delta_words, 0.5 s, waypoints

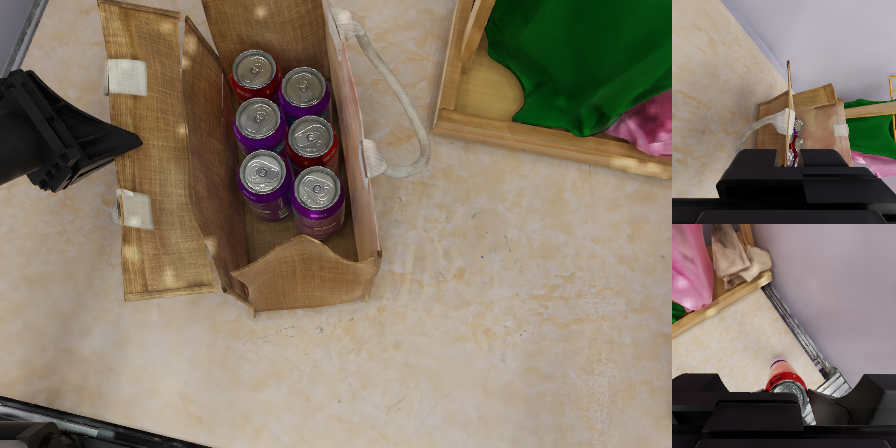R 437 522 -35, 38 89 26, 67 -8 -74, 63. L -214 555 247, 54 54 64, 64 -76 10, 2. Camera 762, 0 96 28, 100 0 0

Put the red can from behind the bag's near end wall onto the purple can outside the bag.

R left 2 down 10 away 1 tipnear 1 tipleft 1 close 40 L down 1 near 1 tipaway 0 close 2
